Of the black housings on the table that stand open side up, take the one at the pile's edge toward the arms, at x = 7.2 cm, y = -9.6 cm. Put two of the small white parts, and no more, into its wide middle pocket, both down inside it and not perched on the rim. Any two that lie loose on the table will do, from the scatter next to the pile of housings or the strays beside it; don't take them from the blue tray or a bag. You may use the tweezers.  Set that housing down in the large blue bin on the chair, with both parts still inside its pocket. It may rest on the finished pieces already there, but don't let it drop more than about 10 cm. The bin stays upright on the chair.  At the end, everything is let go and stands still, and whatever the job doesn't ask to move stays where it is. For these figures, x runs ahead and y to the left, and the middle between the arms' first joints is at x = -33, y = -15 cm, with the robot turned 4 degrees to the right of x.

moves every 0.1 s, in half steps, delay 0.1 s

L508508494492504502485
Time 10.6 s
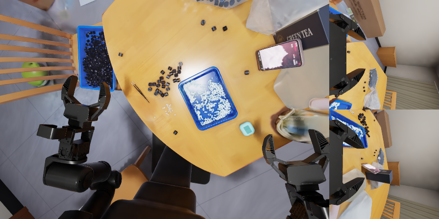C607 R565629216480531593598501521094e550647093 L423623251518524595598500482095e407656134

L515516487486508503486
L533520477474518507475
L538532458464528512481
L515516481472514511488e353436577
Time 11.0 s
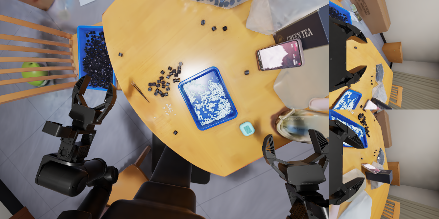C607 R565629216480531593598501521094e550647093 L431629247527538589596500471071e401654140

L524534465457520516482e322398596
L540546444439532523486e293348613
L549562426423540531476e286300636
L544580412410542542483e313268655
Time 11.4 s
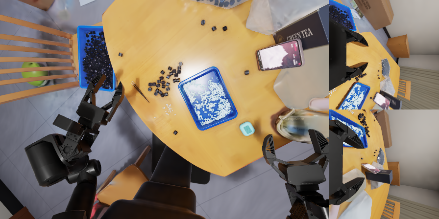C607 R565629216480531593598501521094e550647093 L442633244537550578590502456052e384643153

L530598405400540554476e365258670
L510612407399536567483e432272673
L496614418407532576476e497296666
L499604428419532580482e553324658
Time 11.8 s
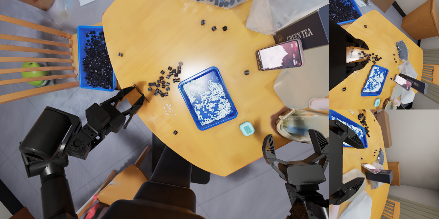C607 R565629216480531593598501521094e550647093 L456645230539583540574498433027e374619176

L505588442435532577488e592346642
L516576451447534572500e624366627
L511552471466526556500e610396589
L506530490486516537500e580430550
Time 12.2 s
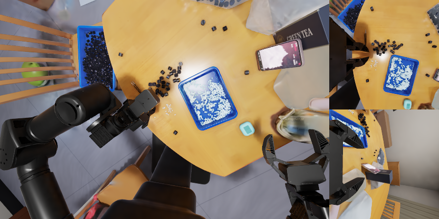C607 R565629216480531593598501521094e550647093 L461659219506600502559498419015e386599195

L500510500497506514500
hold
hold
hold
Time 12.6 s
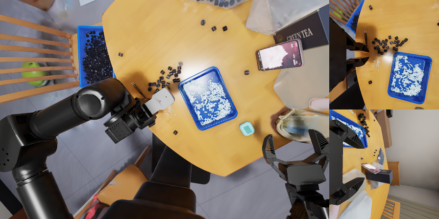C607 R565629216480531593598501521094e550647093 L461660219500600500557500418015e394592200

L508508494
L517514487
L541530466e522496509
L558542451e535496510
L562542447
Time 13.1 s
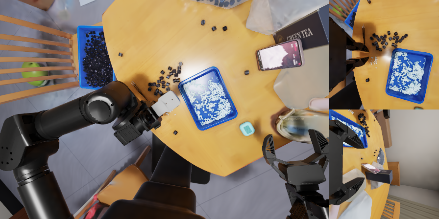C607 R565629216480531593598501521094e550647093 L468665214500600500558500418015e397594201

L562544447
L546536456
L531526469e528486509
L515512487e516476507
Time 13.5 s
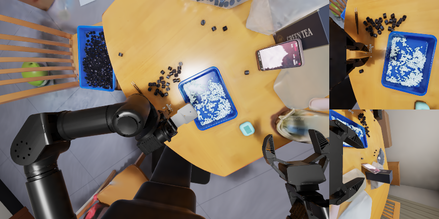C607 R565629216480531593598501521094e550647093 L478673205501600499558499418015e403596202

hold
hold
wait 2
L500512500500506500500
L500524500500512500500
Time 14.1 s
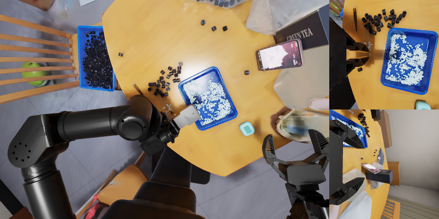C607 R565629216480531593598501521094e550647093 L478673206500600501556501417015e405594203

L502524496498510500500
L502516496
L502512498e506498502
L502510498e504496502
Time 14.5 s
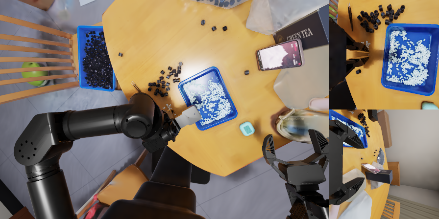C607 R565629216480531593598501521094e550647093 L479677205500600500552499415015e406595203

L498504502500502502486
L500500500500502500486
L500500500500500500492
hold
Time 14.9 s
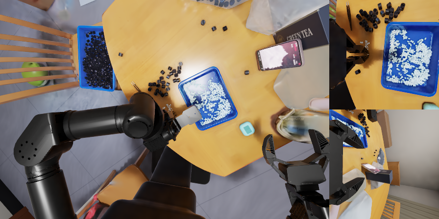C607 R565629216480531593598501521094e550647093 L479677205500600500551500414002e407594203

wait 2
L500486498
L500470500
L490468510500492500500
L481474519502482500500
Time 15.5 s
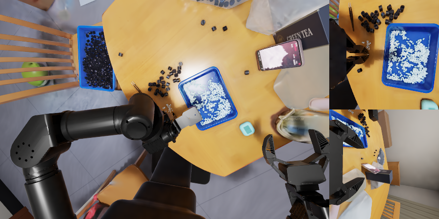C607 R565629216480531593598501521094e550647093 L478673205500600499553499415002e405593203

L465486532502470500500
L458494538500460500500
L448500548500452500500
L444500549500448500500e443480485
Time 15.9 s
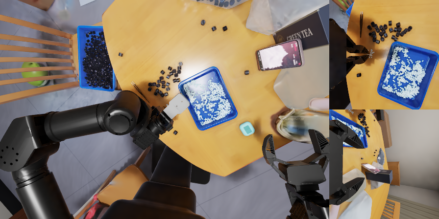C607 R565629216480531593598501521094e550647093 L470671213500600500575500433002e396590201

L444500549500450500500e449476482
L446498548500452502500
L461498534500464500500
L475498521500478500500
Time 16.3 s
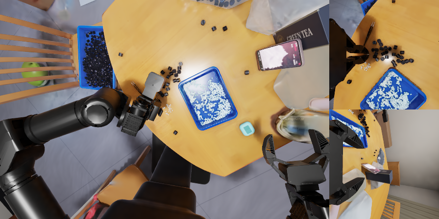C607 R565629216480531593598501521094e550647093 L460672222500600500592500462002e387588198

L488498509500490500500
L496500502
hold
hold
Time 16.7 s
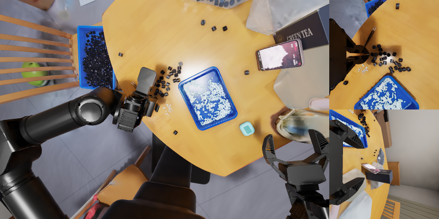C607 R565629216480531593598501521094e550647093 L459671223500600500594500466002e385588197

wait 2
L502504506
L505510512
L507512516
L505514514
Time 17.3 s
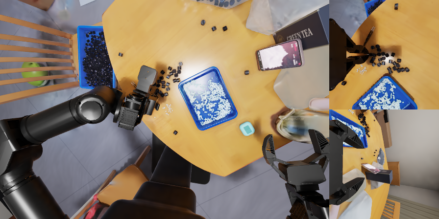C607 R565629216480531593598501521094e550647093 L459672225500600500594500466002e386588197

L502510508
L502506500
L502502498e504492502
Le504492502
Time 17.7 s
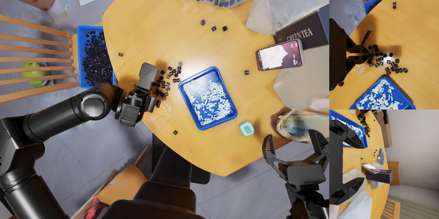C607 R565629216480531593598501521094e550647093 L459674226500600500594500466002e388588198

hold
hold
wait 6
L500500500500500500514
L500500500500500500509
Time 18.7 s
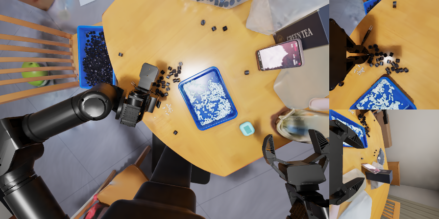C607 R565629216480531593598501521094e550647093 L459674226500600500594500466003e388588198

L500500500500500500507
hold
L500490498500504500500
L500482496500508500500
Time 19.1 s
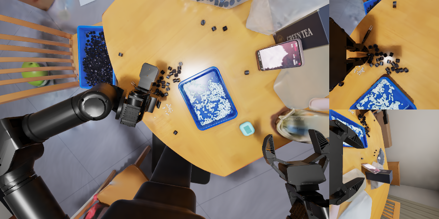C607 R565629216480531593598501521094e550647093 L459673226500600500594500465010e388587198

L499486486500526500500
L497494476500540500500
L495498470500554500500
L494498466502562500500
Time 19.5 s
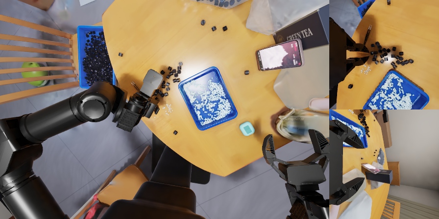C607 R565629216480531593598501521094e550647093 L459672221500600499581500441010e389586199

L496498464502566500500
L496498458500566500500
L496500456498566500500
L498500456500568500500
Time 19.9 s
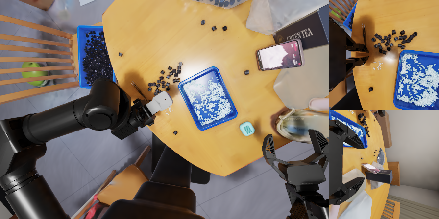C607 R565629216480531593598501521094e550647093 L457671214499600500543500410010e391587200

L500500456500568498500e504506502
L502500454498566498500e494472500
L494494464502564500500
L490494466502560500500
